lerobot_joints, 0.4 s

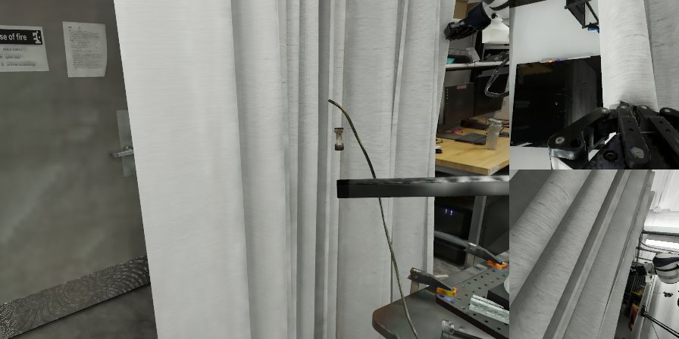R joints 27 -34 -54 -127 11 161 -42, 541 -327 578, 87 -3 -50, 5 100 2, 6. Camera -302 865 548, 83 -47 -30, -50 -87 0
{"j1.pos": 26.7, "j2.pos": -33.5, "j3.pos": -54.5, "j4.pos": -127.2, "j5.pos": 11.3, "j6.pos": 160.8, "j7.pos": -42.5, "grip.pos": 7}

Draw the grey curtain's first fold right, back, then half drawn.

{"j1.pos": 39.0, "j2.pos": -24.0, "j3.pos": -70.6, "j4.pos": -115.7, "j5.pos": 15.8, "j6.pos": 162.6, "j7.pos": -43.5, "grip.pos": 0}
